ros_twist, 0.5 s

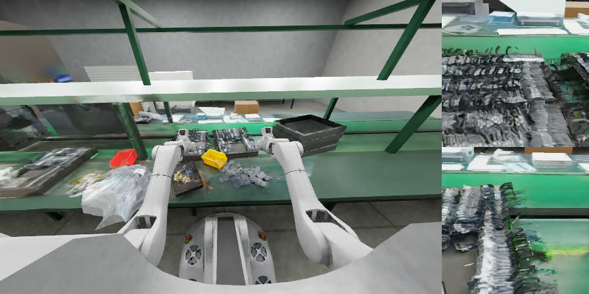R 511 -241 119, 89 -2 -45, -1 -100 2, 119. L 514 206 121, 90 -3 -44, -3 -100 2, 119. Base. Camera -234 24 570, 84 -1 -54, -3 -100 -2

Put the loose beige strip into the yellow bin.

right_twist: {linear: {x: 0.000, y: 0.000, z: 0.000}, angular: {x: 0.00, y: 0.00, z: 0.00}}
right_gripper: {position: 0.119}
left_twist: {linear: {x: 0.000, y: 0.000, z: 0.000}, angular: {x: 0.00, y: 0.00, z: 0.00}}
left_gripper: {position: 0.119}
cmd_vel: {linear: {x: 0.048, y: 0.003}, angular: {z: 0.003}}
